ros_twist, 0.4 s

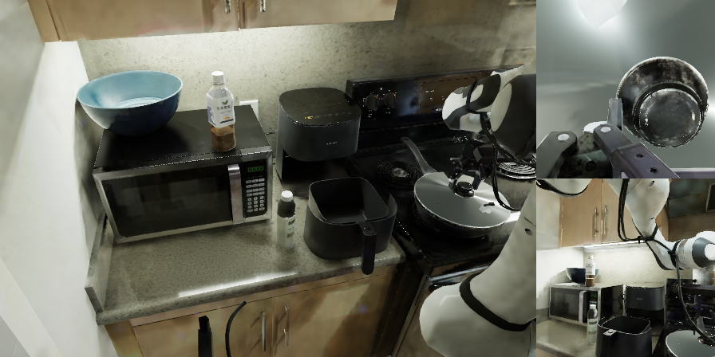R 505 -341 120, -1 1 -100, 20 98 1, 65. Camera -192 411 770, 79 -18 -59, -22 -97 0

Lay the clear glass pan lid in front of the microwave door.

twist: {linear: {x: -0.001, y: -0.001, z: -0.001}, angular: {x: 0.00, y: 0.01, z: 0.01}}
gripper: {position: 0.005}
